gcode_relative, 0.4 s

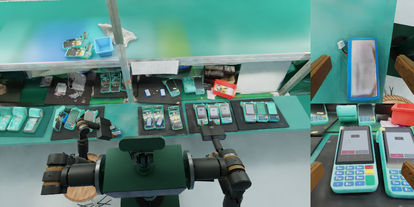R 357 -422 85, 93 1 -36, 1 -100 0, 72. L 334 214 43, 12 -55 -83, -98 -21 0, 58. Camera -166 -34 1179, 53 -3 -85, -5 -100 0

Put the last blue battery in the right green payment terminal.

T1 G91 G1 X0.0 Y0.0 Z0.0 A0.0 B0.0 C0.0 S71.8
T2 G91 G1 X-0.4 Y-0.5 Z-6.6 A0.0 B0.0 C0.4 S58.3
